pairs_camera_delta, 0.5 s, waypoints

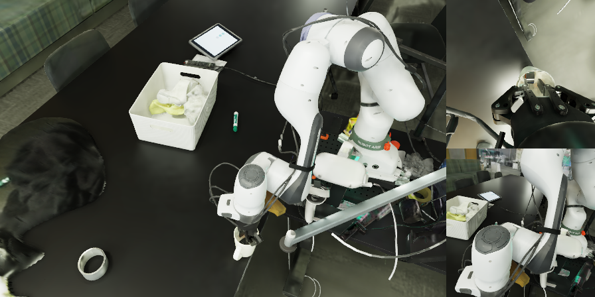R 73 296 1138, 1 66 75, 58 61 -54, 33. Camera 1126, 0 -67 -75

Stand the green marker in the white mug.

position x=+3 y=-42 z=-39 rotation rx=-0.3 ry=+3.2 rz=+2.0 grip=+1
